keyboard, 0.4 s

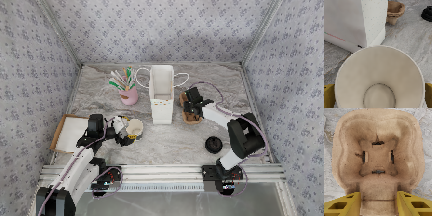R 157 885 523, -4 83 55, 100 -1 9, 37. L -163 829 360, 81 43 40, 45 -1 -89, 88. Camera 952, -1 87 50, 100 1 0

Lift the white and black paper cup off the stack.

R> f1 s1 x8 L> x8
